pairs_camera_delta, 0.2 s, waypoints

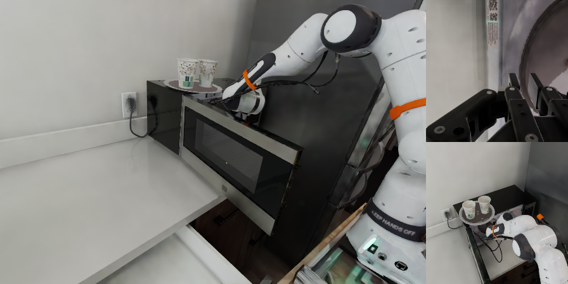R 17 -64 1074, -45 63 63, -58 -74 34, 18. Camera 489, 12 -90 -42

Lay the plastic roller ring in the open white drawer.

position x=-12 y=+7 z=+21 rotation rx=+0.5 ry=+0.3 rz=-1.6 grip=+1
